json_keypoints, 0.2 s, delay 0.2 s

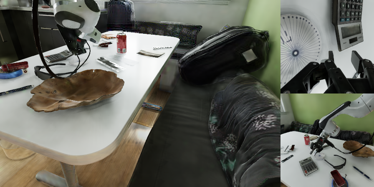R 726 362 51, 4 70 -72, 5 71 70, 37. Camera 274 -522 328, 66 56 -51, 66 -75 4
{"arm": {"points": [721.1, 278.2, 136.5, 724.5, 341.4, 30.6, 727.3, 382.3, 70.6]}}

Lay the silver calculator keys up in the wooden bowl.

{"arm": {"points": [722.2, 302.4, 117.1, 724.5, 365.6, 11.1, 726.6, 406.8, 51.3]}}
